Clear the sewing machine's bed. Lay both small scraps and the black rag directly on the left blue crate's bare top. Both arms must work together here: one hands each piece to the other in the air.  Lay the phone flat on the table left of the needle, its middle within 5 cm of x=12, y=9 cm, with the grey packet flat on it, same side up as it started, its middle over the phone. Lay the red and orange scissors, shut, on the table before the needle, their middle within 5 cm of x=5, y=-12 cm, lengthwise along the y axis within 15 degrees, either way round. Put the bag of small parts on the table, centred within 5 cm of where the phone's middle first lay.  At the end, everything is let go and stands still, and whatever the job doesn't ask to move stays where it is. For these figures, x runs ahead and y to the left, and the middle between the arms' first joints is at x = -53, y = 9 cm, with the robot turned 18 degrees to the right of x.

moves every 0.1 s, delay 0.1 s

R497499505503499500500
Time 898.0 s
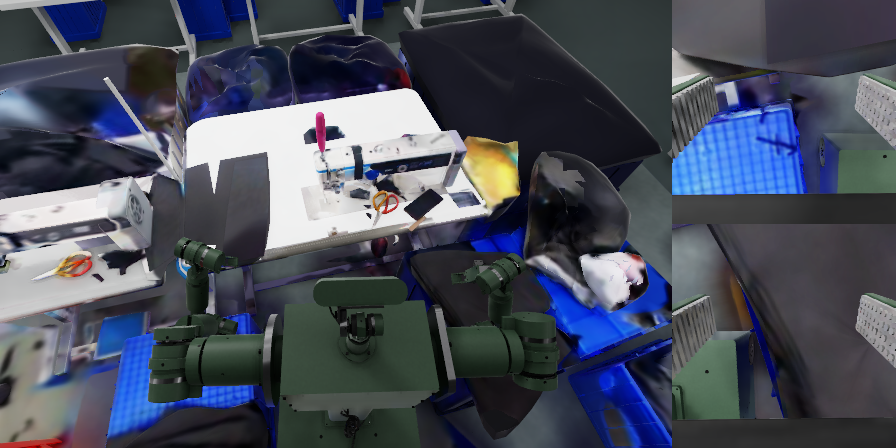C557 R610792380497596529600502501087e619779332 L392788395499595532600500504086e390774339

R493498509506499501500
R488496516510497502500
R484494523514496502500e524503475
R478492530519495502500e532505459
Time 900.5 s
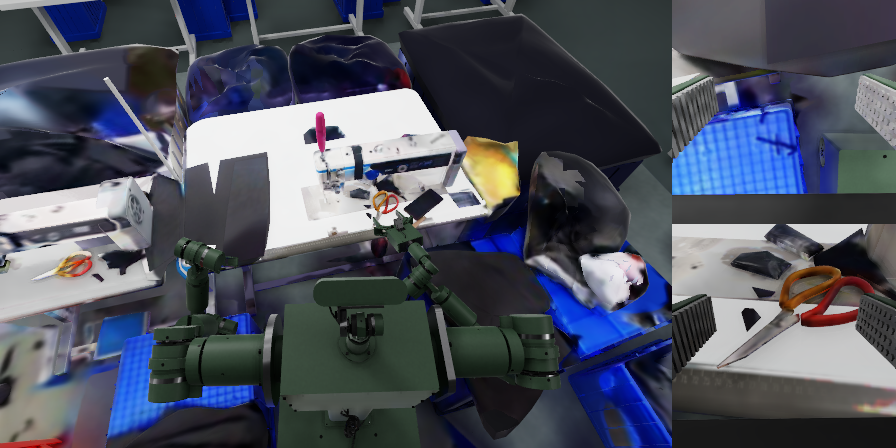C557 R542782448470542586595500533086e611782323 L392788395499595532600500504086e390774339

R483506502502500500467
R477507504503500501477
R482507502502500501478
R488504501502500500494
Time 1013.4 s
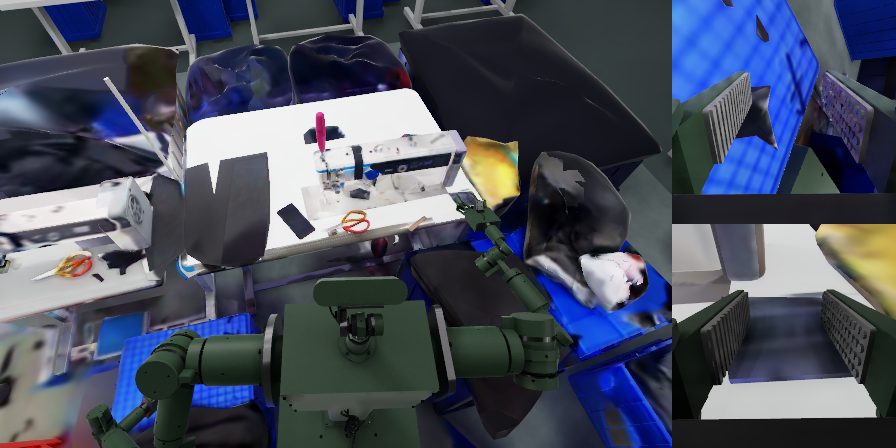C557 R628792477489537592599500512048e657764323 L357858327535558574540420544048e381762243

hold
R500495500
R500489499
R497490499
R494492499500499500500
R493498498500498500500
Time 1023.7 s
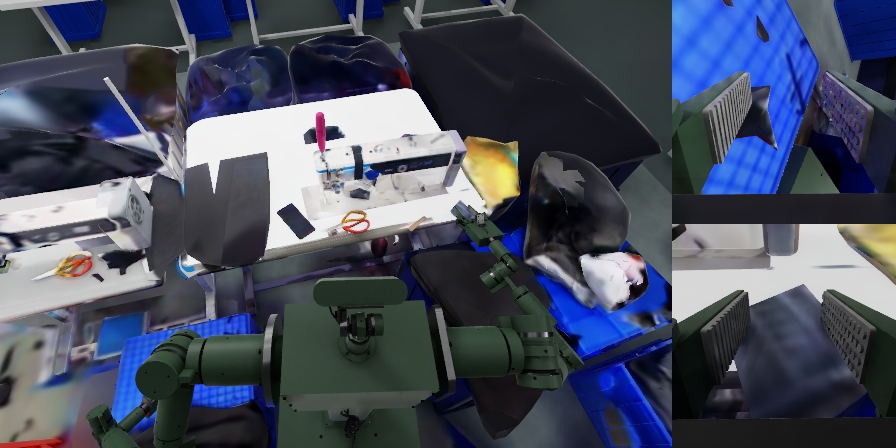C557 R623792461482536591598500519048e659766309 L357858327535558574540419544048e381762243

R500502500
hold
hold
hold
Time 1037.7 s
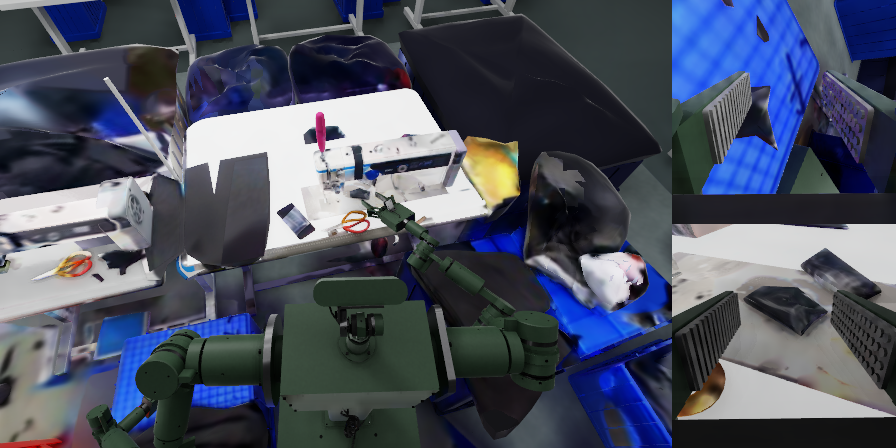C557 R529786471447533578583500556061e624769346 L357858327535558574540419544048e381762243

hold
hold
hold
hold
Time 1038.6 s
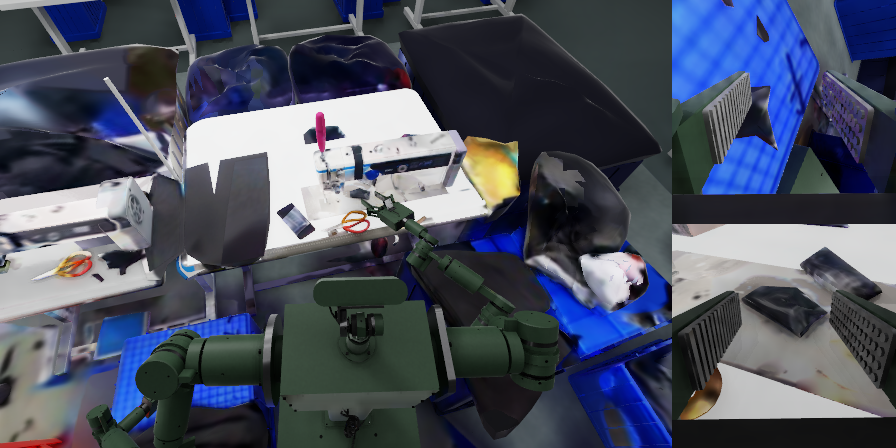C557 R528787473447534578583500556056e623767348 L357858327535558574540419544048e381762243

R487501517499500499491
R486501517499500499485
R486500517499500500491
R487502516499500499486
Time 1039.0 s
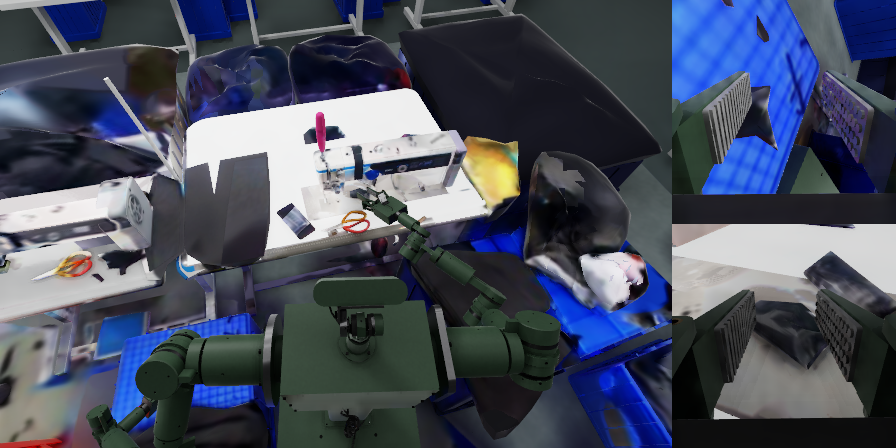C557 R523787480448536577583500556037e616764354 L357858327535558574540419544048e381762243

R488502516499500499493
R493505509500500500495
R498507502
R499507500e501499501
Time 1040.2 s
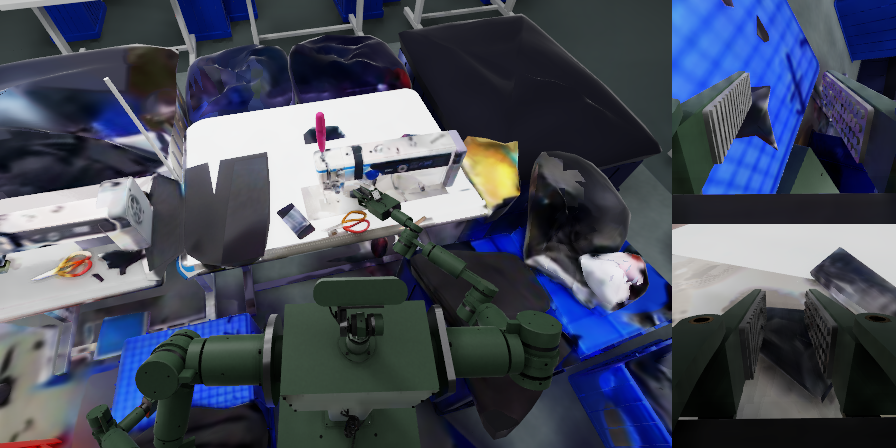C557 R518791485448536577583500556026e611761358 L357858327535558574540419544048e381762243

hold
R506501497
R511501494499499500500
R520501489500498500500
R528500485500498499500
R530501483500498499500
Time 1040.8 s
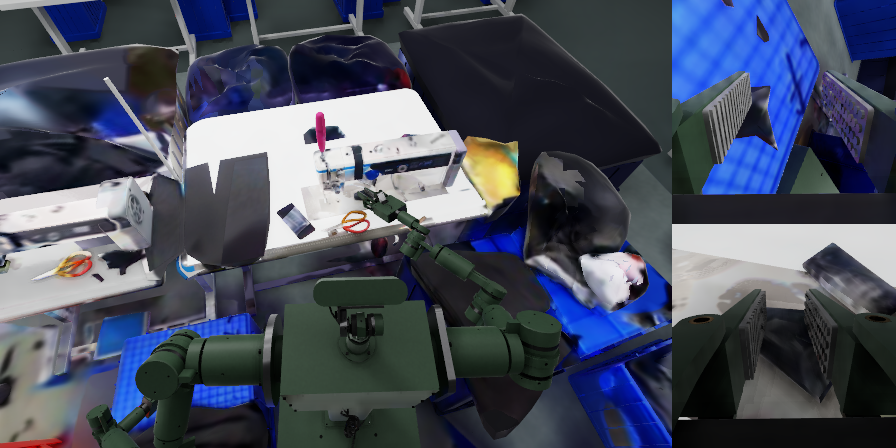C557 R525791481446537576582500558026e619761356 L357858327535558574540419544048e381762243

R532501483500497500500
R532501484
R532500486500497499500
R533501489500496500500
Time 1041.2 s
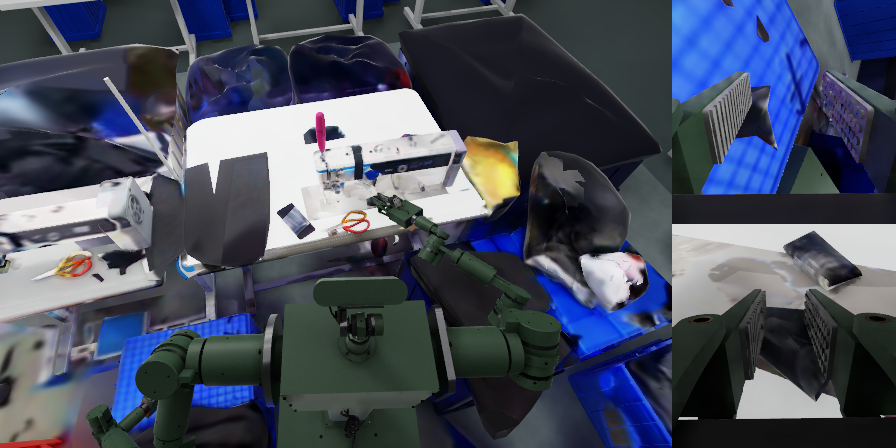C557 R538791474443537574579501561026e635759352 L357858327535558574540419544048e381762243

R535500493501497500500
R536501496500497499500
R535501498500496499500e533460505
R537500500500496499500
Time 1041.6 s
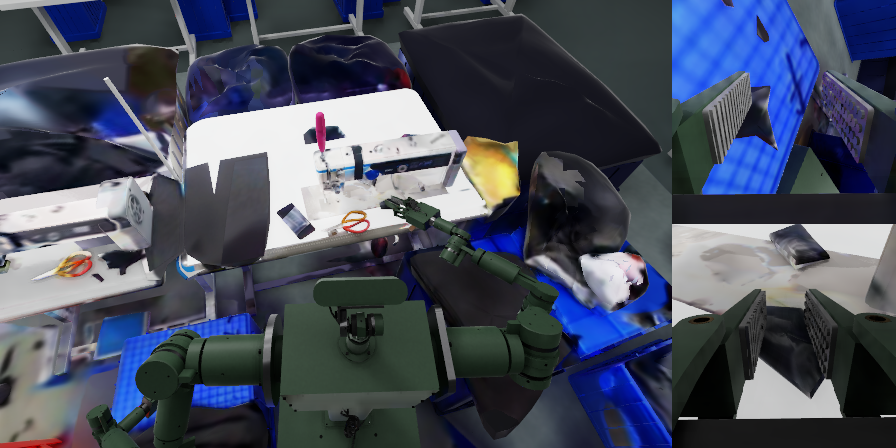C557 R552791471438536570575501566026e651749350 L357858327535558574540419544048e381762243

R538501500500496499500
R537498500
R538501499500498499500
R536500498e513477498
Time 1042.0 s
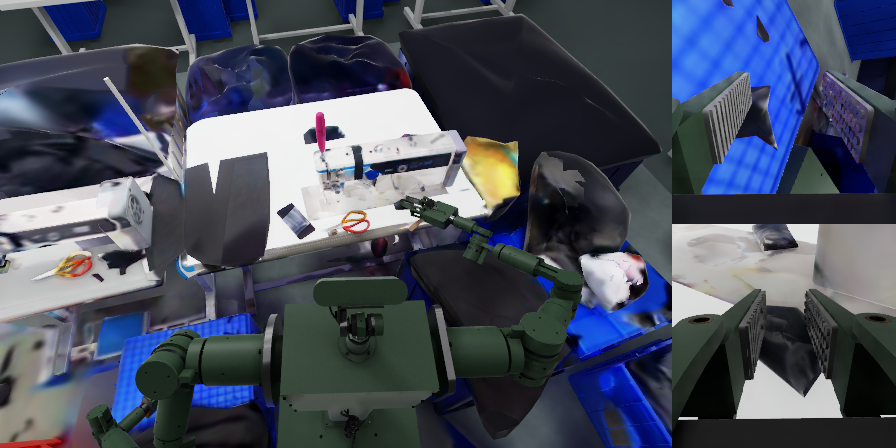C557 R567791471435536566572501570026e661734351 L357858327535558574540419544048e381762243

R538500498500499499500
R536501497
R536501498501499499500
R526500498
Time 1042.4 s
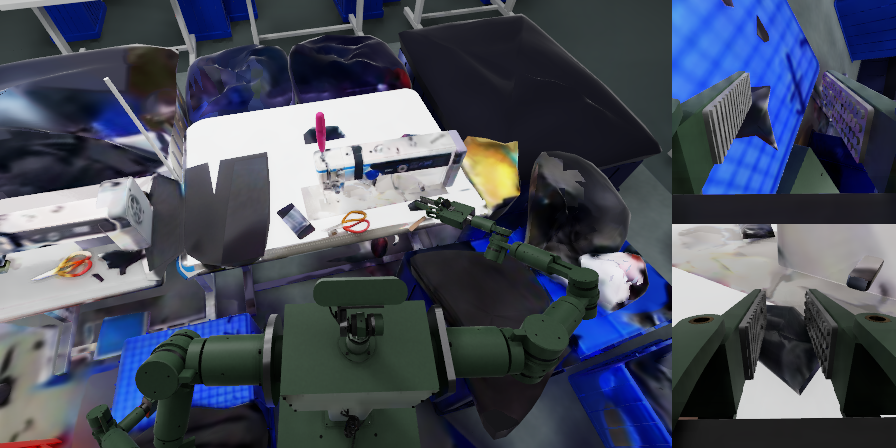C557 R582791470433537565570501571026e666727349 L357858327535558574540419544048e381762243

R519500499500499500500e504507492
R509500500e501509494
R502502500
hold
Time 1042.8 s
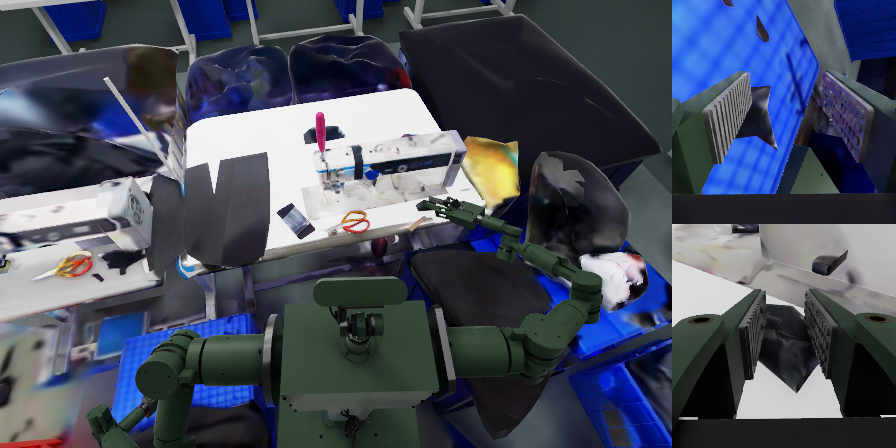C557 R589791470433537564569500572026e667727347 L357858327535558574540419544048e381762243

hold
hold
R500494500
R500489500
R506481495500500500510
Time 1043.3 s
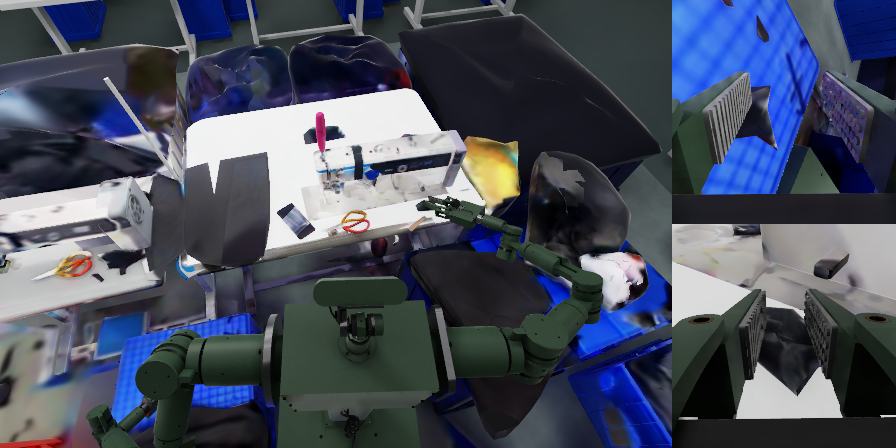C557 R589790469433537564569500572026e668726346 L357858327535558574540419544048e381762243

R511476489500500500510
R519477483500500500531e518494474
R525479477500500500525
R525483477500501500537
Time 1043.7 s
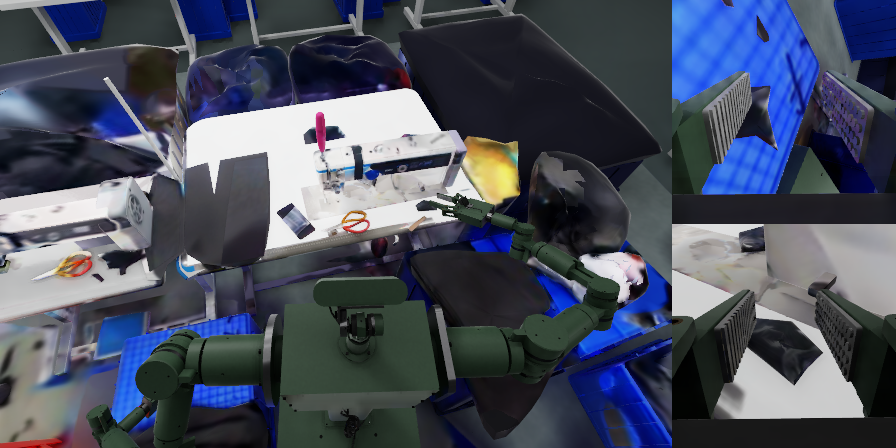C557 R595780463432537564569501572048e674723339 L357858327535558574540419544048e381762243

R524483479500501500523
R517487485500500500522
R511492491501500499511
R505496496500500500507
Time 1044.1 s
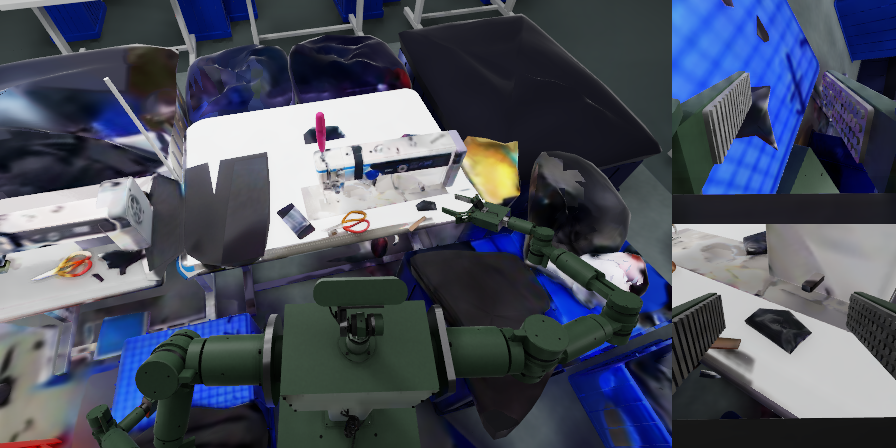C557 R603774456433537564569500572080e679720330 L357858327535558574540419544048e381762243

R501498499e500505497
Re500505498
hold
hold
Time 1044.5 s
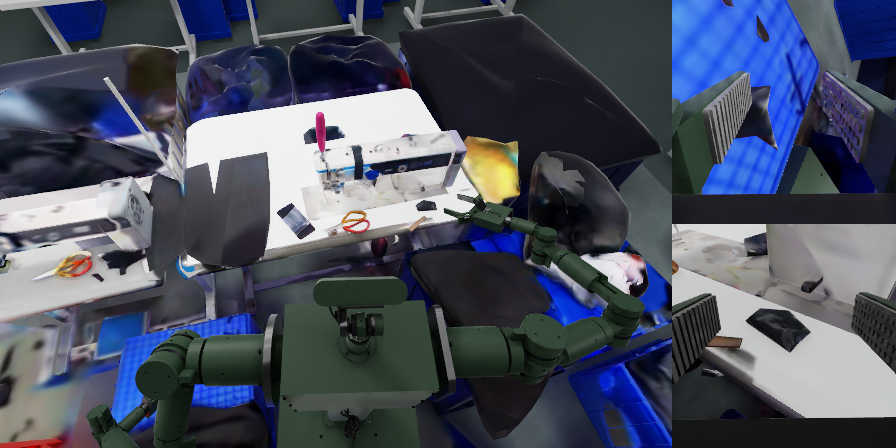C557 R604774455433537564569501572082e680721328 L357858327535558574540419544048e381762243

hold
hold
hold
hold
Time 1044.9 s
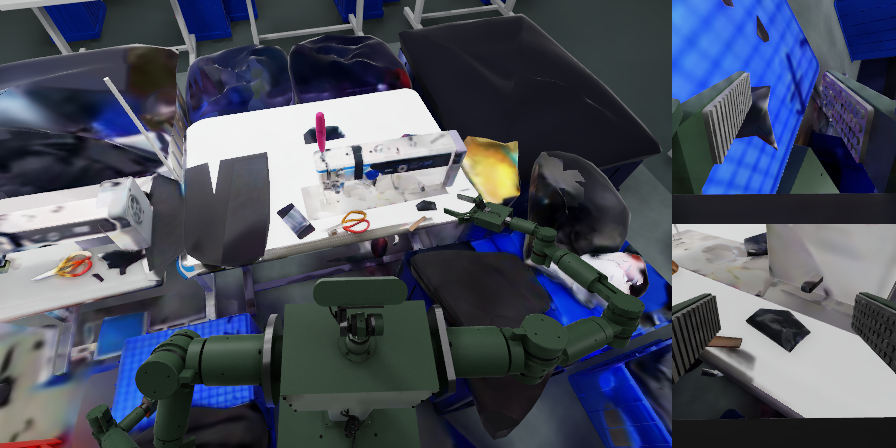C557 R604774455433537564569501572082e680721328 L357858327535558574540419544048e381762243

hold
hold
hold
hold
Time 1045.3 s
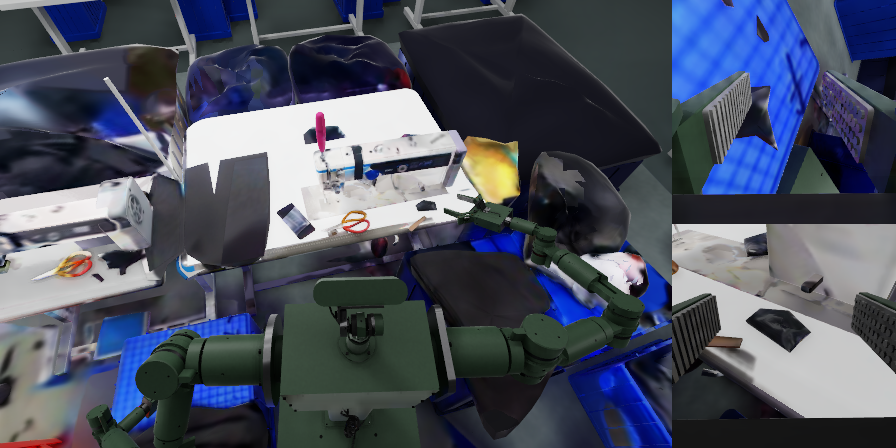C557 R604774455433537564569501572082e680721328 L357858327535558574540419544048e381762243

hold
hold
hold
hold
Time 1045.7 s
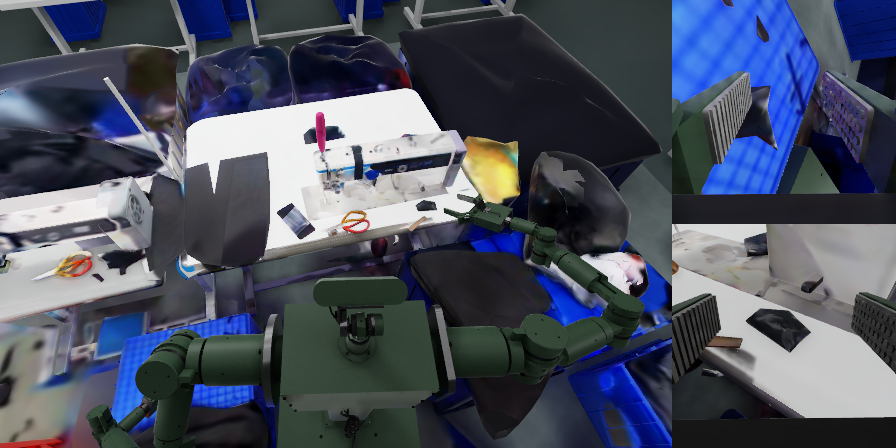C557 R604774455433537564569501572082e680721328 L357858327535558574540419544048e381762243

hold
hold
hold
hold
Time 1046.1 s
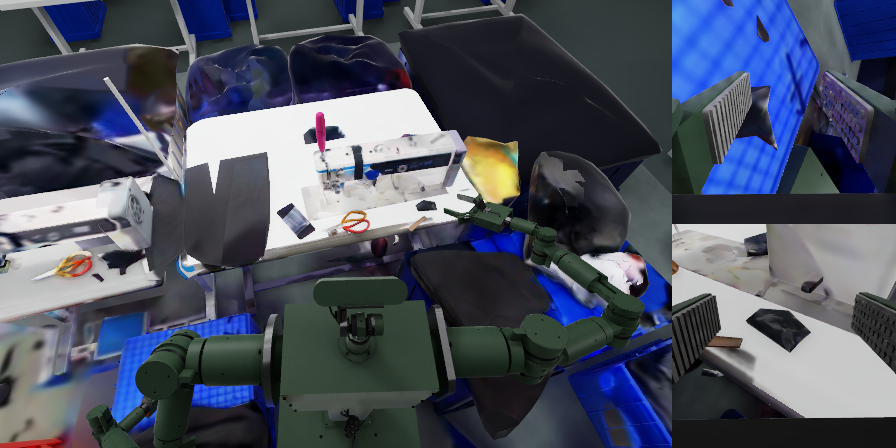C557 R604774455433537564569501572082e680721328 L357858327535558574540419544048e381762243

done
